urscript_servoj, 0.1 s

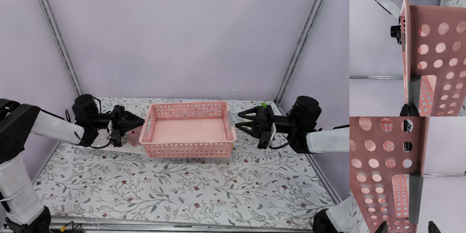R joints 6 87 36 53 -76 -88, 302 -200 244, 14 99 0, 0 0 100, 42. L joints -16 103 46 62 76 84, 311 135 228, -5 -100 1, -2 -1 -100, 3. Camera -181 6 668, 76 2 -64, 2 -100 -1
servoj([0.1071, 1.5203, 0.6217, 0.9174, -1.3206, -1.5441]) # right
rq_move(134) # right
servoj([-0.2842, 1.8006, 0.7946, 1.0761, 1.3187, 1.4686]) # left
rq_move(247) # left

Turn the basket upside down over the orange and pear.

servoj([0.1451, 1.5477, 0.6858, 0.8785, -1.3737, -1.5293]) # right
rq_move(137) # right
rq_move(255) # left
